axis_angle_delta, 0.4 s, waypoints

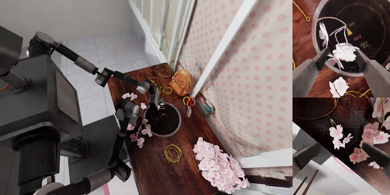R 328 -97 80, -2 0 -100, 71 -70 -1, 82. L 593 -47 72, 23 -21 -95, -56 -83 5, 46. Camera 315 -433 971, 21 48 -85, 92 -40 0

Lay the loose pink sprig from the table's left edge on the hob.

right position: 0.0 0.0 0.0; gripper: 8.2
left position: 0.1 -5.9 0.8; rotation: 0.04 -0.26 -0.96 12.0; gripper: 3.4
